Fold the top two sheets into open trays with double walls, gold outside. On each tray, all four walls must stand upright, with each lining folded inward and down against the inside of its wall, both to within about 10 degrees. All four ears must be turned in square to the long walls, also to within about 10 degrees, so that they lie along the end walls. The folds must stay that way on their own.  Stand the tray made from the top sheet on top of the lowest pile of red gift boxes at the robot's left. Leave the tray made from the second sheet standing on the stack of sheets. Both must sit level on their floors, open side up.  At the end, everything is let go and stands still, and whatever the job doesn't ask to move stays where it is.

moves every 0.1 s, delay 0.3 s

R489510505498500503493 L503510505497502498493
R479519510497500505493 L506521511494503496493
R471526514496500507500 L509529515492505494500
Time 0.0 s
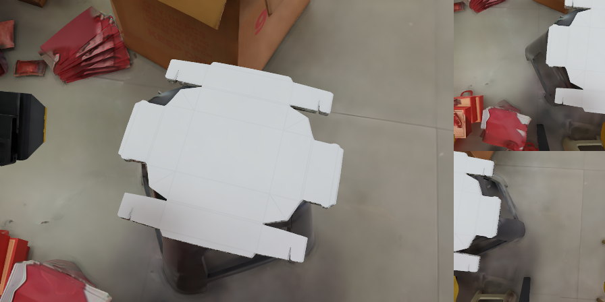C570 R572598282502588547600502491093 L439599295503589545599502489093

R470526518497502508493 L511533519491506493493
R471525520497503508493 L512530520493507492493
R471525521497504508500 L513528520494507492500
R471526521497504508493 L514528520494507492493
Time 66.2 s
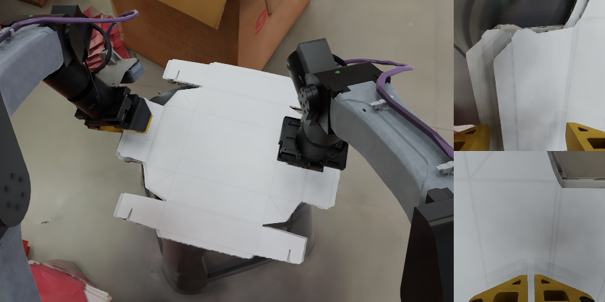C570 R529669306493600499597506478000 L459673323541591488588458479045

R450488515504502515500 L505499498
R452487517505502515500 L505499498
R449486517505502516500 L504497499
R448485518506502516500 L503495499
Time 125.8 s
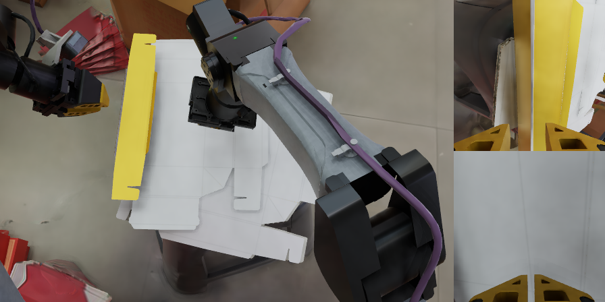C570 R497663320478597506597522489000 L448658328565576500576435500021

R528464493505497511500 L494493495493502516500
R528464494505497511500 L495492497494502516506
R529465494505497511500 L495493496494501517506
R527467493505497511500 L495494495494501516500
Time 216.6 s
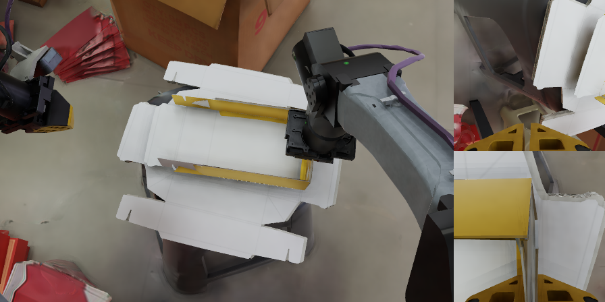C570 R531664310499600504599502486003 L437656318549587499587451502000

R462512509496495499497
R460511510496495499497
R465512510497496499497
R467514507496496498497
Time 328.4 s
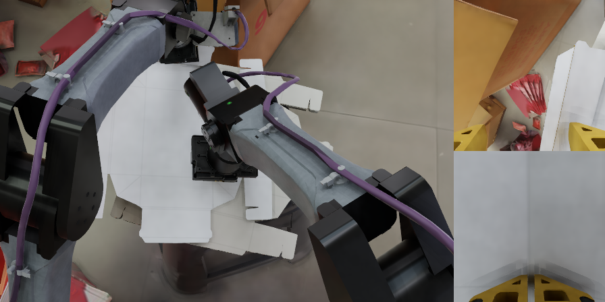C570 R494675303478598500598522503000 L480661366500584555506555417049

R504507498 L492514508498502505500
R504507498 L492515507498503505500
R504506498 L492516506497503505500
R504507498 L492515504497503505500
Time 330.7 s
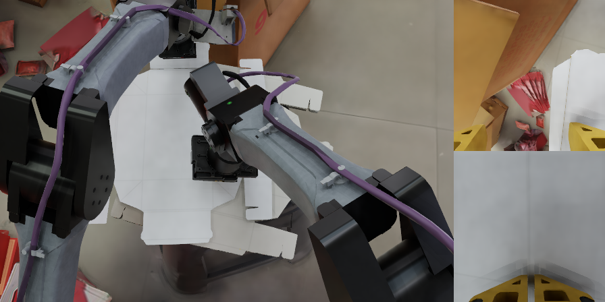C570 R494675303478598500598522503000 L478666370498585553501553415050

R504506498 L502508507
R504506498499500497500 L502510507
R504507497499500497500 L502511506
R504507498498501497500 L502512506
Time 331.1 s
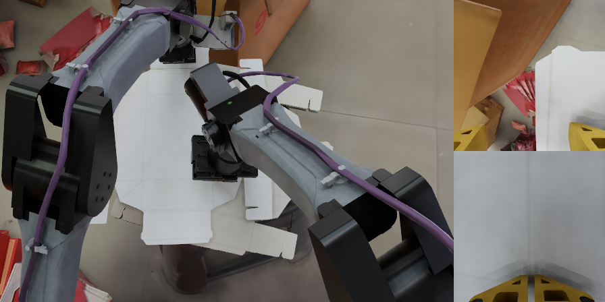C570 R494675303478598500598522503000 L478670370497586551501551414050

R504507498 L502513505
R504506497 L502511505
R504506498 L501510504
R504506498 L501508504
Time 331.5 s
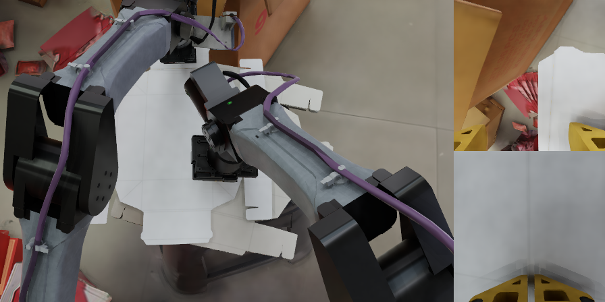C570 R494675303478598500598522503000 L478671370497585552502552415050

R504506498 L501508503
R504506498 L501508503
R504507498 L501508503
R504506498 L501506503
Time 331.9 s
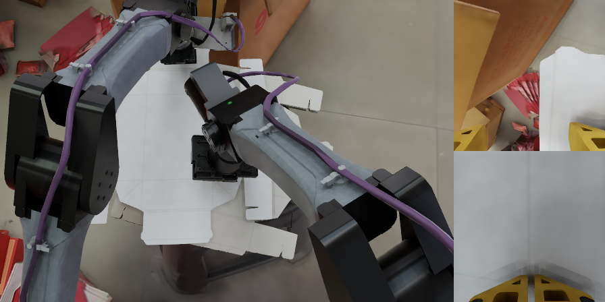C570 R494675303478598500598522503000 L478671371497585552502552415050

R504506498 L501504502
R504507498 L501502501
R504506498
R504506498
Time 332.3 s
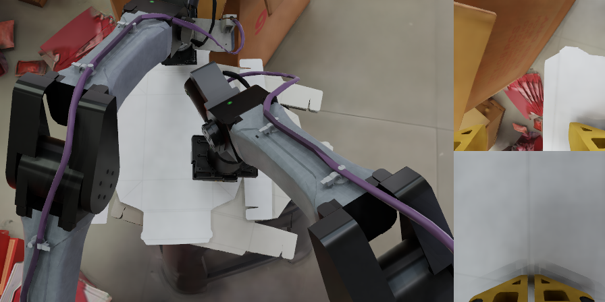C570 R494675303478598500598522503000 L478673371497585553502553415050

R504506498
R504506498
R504500498 L501485497
R504494498 L501470495
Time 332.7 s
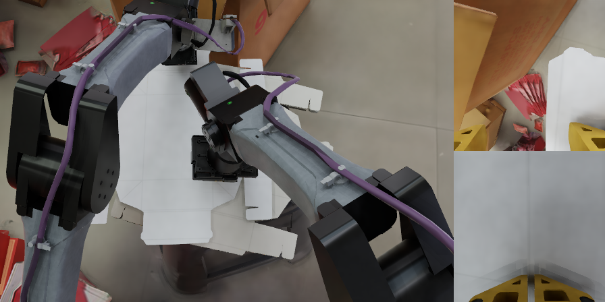C570 R494675303478598500598522503000 L478673371498584553502554416050

R503492499 L501465495
R503486499 L496465488496496497500
R503479499 L491465483494493493500
R503476499 L487464480494489490495
R502474500 L485463477493486487495
R501473502 L485463474493484486494
R501472503 L488465472492483485500
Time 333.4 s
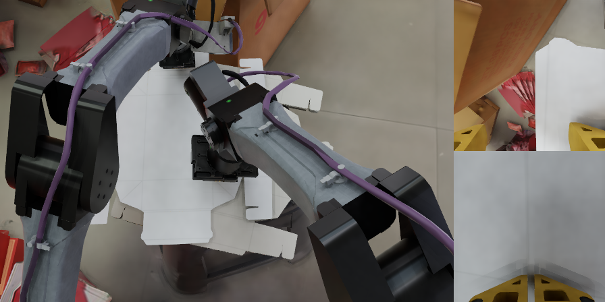C570 R494674302479598498598521503000 L476673368497588548506548412048

R501472503 L490467471491483485495
R501473503 L491469471491483485500
R500474503503500500500 L490470470491483485494
R500474504504500501500 L490470469490482484500
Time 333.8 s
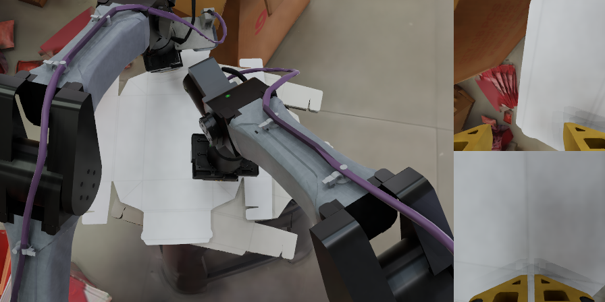C570 R495672302480598496598520502000 L469671363499592540523539411041

R500473505504500501500 L490469470491482484494
R499473505504501501500 L490468470491482484500
R499472505504501501500 L491469469490482485495
R499471505504501501500 L492469469490481485500
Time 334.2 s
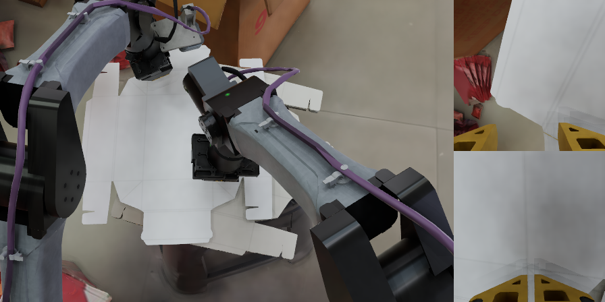C570 R495672301481598495598519502000 L464670357503595531541527413034

R496471508504501502500 L493470468490481485495
R494471510505501504500 L492470467489481485500
R489472513505501506500 L492469468489481485494
R485475515504502508500 L492469468490480485500
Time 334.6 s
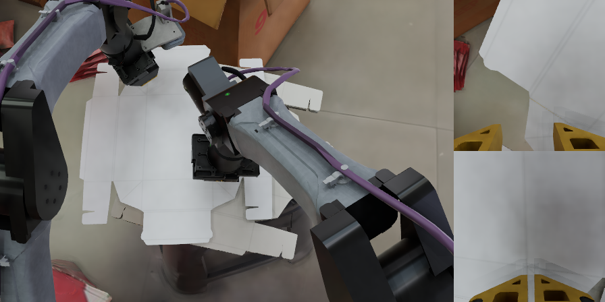C570 R495671301481598495598519502000 L459669351508597523558514420028

R480476518505502511500 L493470467489480485495
R477479520504502512500 L494470466489480485500
R477483519503503512500 L495470468489480485495
R476482522504503513500 L495470467489480485500
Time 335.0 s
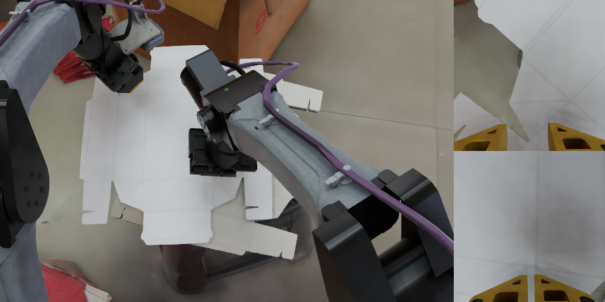C570 R492669304477597497597523503000 L453669345515598516572500431021

R475480522504503513500 L495470467488480485495
R474478523505503514500 L495470467488480485500
R474478524505503514500 L495470467488480485494
R474479523504503514500 L496470467488480485500
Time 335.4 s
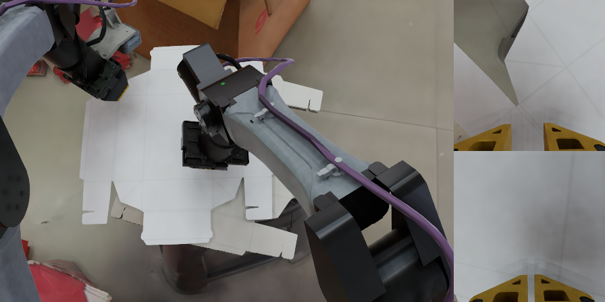C570 R488670307470595497595530502000 L448668339523597510583486447015

R474478523504503514500 L497469467488479485500
R474478523504503515500 L497469467487479485500
R479477518504503512500 L502470473490485488500
R480476518504502512500 L503470475491486488500
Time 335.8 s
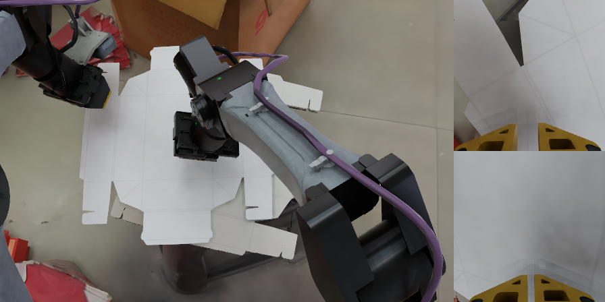C570 R483671312462593499593538502000 L443667333531595505590472465009

R480476518504502511500 L505471475491487488500
R480476519505502511500 L504470475491487488500
R484477517504502509500 L504470479493490491500
R485477515504502509500 L506470480494491492490
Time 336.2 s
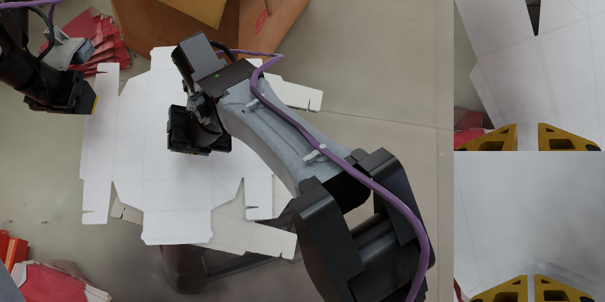C570 R479671314456590499590544502000 L440666328538592502591463481009

R485476515504502509500 L508470481494492492490
R485476515504502509500 L507471480494491491500
R485476516504502509500 L505471480493490491500
R485476516504502509500 L504471479493490491500
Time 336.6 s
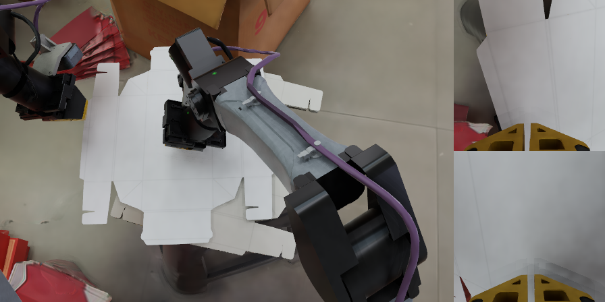C570 R477671316453588500588547502000 L438666326542591501590458490000

R486476515504502508500 L506471481494492492500
R488476513504502508500 L509471484496494493500
R490476512504502507500 L511471486497496494500
R491476511503501506500 L512471487497497495500
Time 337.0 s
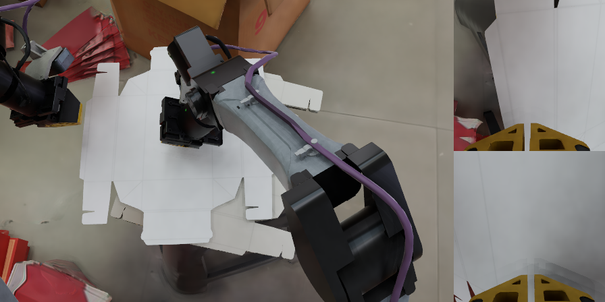C570 R475671317450587501587550501000 L436666324545589500589455498000

R492477510503501506500 L511472488497497495500
R492477510503501506500 L511472488497497495500
R494480507502501504500 L510475489498498496500
R496484505502501503500 L508482490497499497500
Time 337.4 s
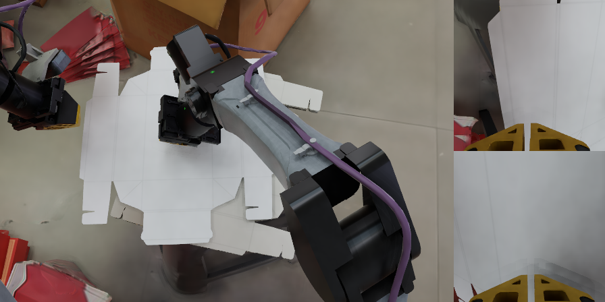C570 R474670319448586502586551502000 L436665323546589500589454501000

R497487503 L505492492497500498500
R499492500 L503500494496500498500
R500493500 L501502497
R500493500 L500502500
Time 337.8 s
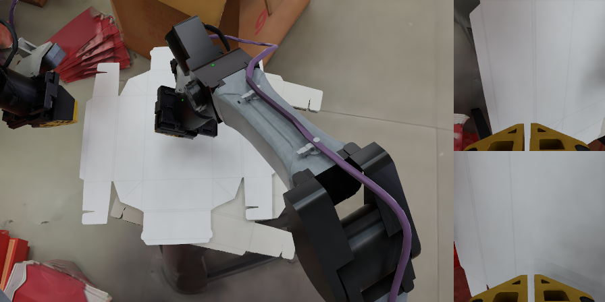C570 R473667321446584503584554502000 L438658321549587501587451503000

R500493500 L499503502
R500494500 L499503502
R500494500 L499503503
R500494500 L499503503
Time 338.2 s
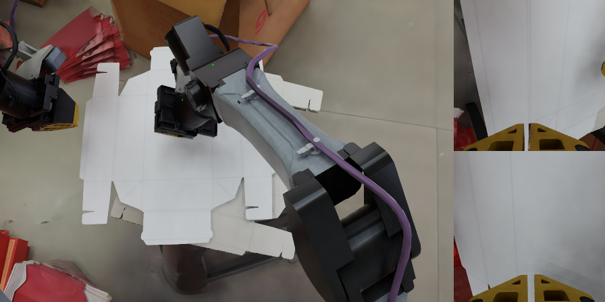C570 R473667321446584503584554501000 L438658319550587499586450504000

R500494500 L499503503
R500496500 L498503503
L499503502
R501501499 L499503502
R501502499 L499503501
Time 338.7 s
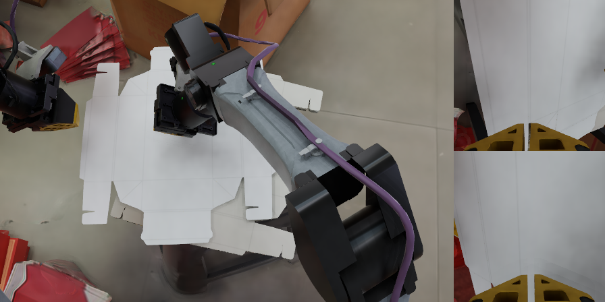C570 R472666321445583504584555502000 L438657320550587499587450504000

R501502499 L499503501
R501502499 L499502501
R501502499
R501502499
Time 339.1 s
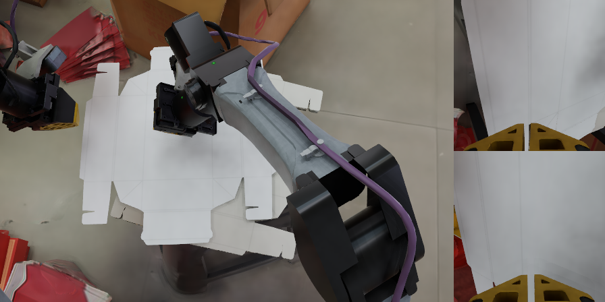C570 R472665321445583504584555502000 L438658320550587499586450504000

R500502499
R486505499499499500500 L496507501501500494500
R472507498498498500500 L492513500502500487500
R460510498497498500500 L489518500502500481500
R453523494494497498500 L487518499503501477500
R468542488491498496500 L490515499504502476500
